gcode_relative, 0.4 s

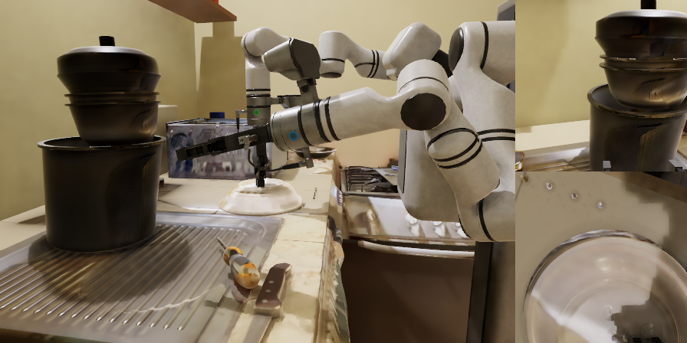R 400 -14 61, 0 0 -100, -37 93 0, 13. L 430 327 182, 94 -25 -25, -25 -97 1, 62. Camera 213 907 262, 20 -96 -18, -98 -20 -1

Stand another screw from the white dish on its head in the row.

T1 G91 G1 X-0.2 Y0.2 Z-0.4 A0.1 B0.2 C0.1 S0.6
